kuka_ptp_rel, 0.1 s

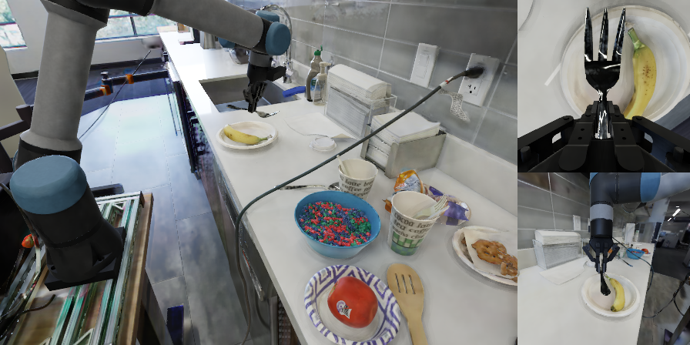R joints -153 -62 84 -106 -79 69, 483 452 108, -19 12 -97, -67 -74 4, 10. Camera 308 -531 490, 15 82 -55, 98 -21 -4

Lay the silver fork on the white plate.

PTP_REL {A1 0.04, A2 0.76, A3 0.61, A4 -1.18, A5 -0.10, A6 -0.85}
GRIP(0.0)
